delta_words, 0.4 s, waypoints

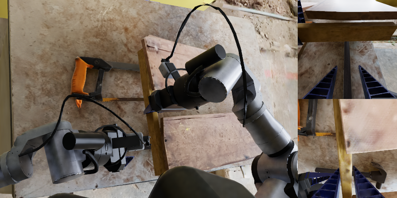R 425 761 224, -14 99 -2, 97 14 17, 27. L 386 805 119, 86 50 13, 16 0 -99, 51. Camera 860, 46 84 29, 87 -49 0

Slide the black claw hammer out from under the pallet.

R left 1 up 2 away 1 tipaway 0 close 27 L right 0 ccw 1 close 1
